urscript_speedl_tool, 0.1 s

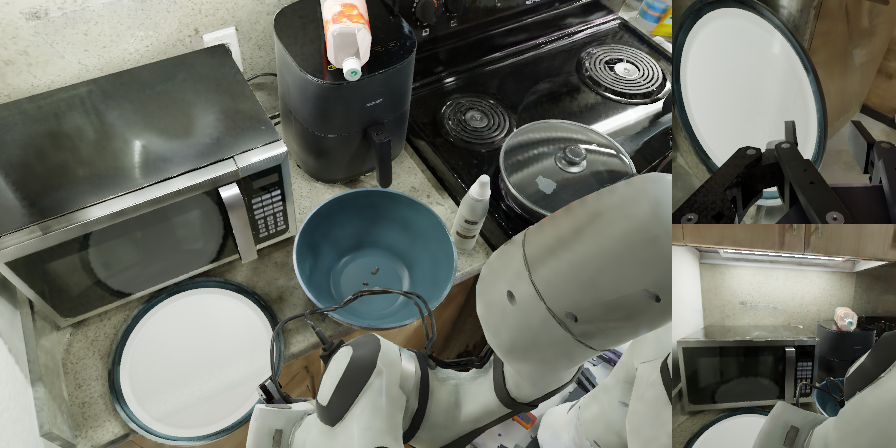R -95 817 222, -39 81 43, 53 58 -61, 44. Camera 912, 0 82 57, 100 0 0

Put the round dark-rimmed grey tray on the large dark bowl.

speedl(in_tool([-0.044, 0.025, 0.103, 0.12, -0.15, -0.36]), a=5)
rq_move(130)
